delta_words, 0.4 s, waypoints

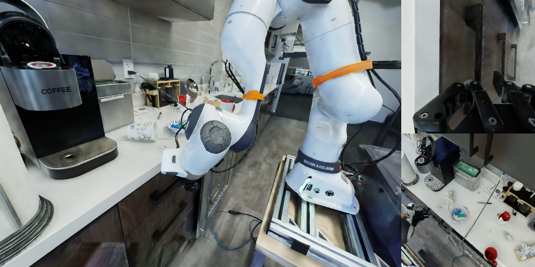R -54 409 473, -29 80 52, 73 54 -42, 26. Camera 334, 3 41 91, 100 -7 0

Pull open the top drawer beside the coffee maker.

R left 18 down 43 away 33 tipaway 0 open 1
